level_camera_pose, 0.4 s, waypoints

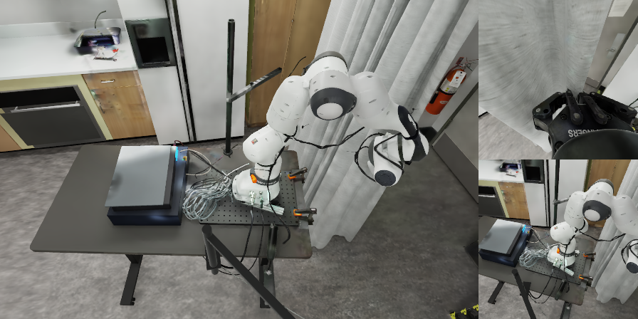R 712 932 823, 57 38 73, 79 0 -61, 12. Camera 1155, 0 77 64, 100 0 0
R678733456557538573579500439012

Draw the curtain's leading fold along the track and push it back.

R679733449560537571577500436000
